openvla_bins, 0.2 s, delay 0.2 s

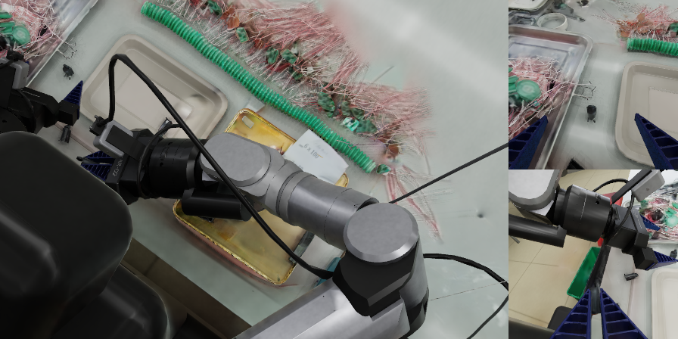R -263 -12 1037, -89 -8 46, 29 -87 41, 12. L -361 -169 1170, 29 -68 68, 94 34 -6, 103. Camera 1197, 0 -17 -98

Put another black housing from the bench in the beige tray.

136 103 153 137 148 118 18 128 128 128 128 128 128 255
